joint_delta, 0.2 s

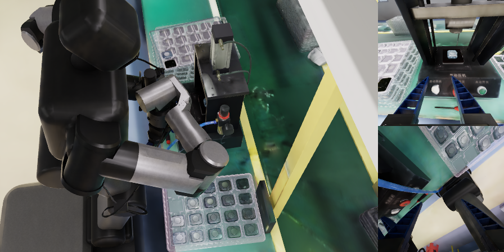R joints -72 -23 78 -122 -63 92 63, 166 25 152, 1 2 -100, -64 -76 -2, 101. L joints 40 41 -38 -130 -74 42 -1, 236 232 132, 89 4 -45, 4 -100 0, 58. Camera 141 -665 1313, 9 53 -84, 99 -16 0

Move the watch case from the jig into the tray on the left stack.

R476410474439425480378501 L414445493550504486530501
